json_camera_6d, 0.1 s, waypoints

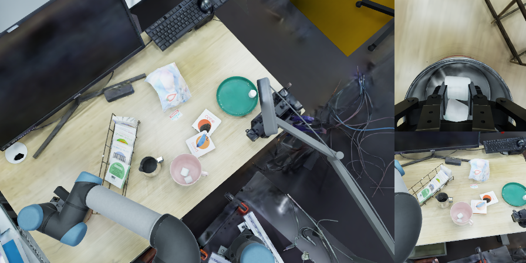R -477 297 1260, 9 13 99, 79 59 -15, 22. Camera 1372, 1 -22 -98
{"arm": {"position": [-0.477, 0.297, 1.260], "rotation": [0.605, -0.795, 0.050, 0.791, 0.593, -0.150], "gripper": 0.022}}

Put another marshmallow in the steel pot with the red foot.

{"arm": {"position": [-0.477, 0.297, 1.260], "rotation": [0.604, -0.795, 0.049, 0.791, 0.592, -0.151], "gripper": 0.040}}
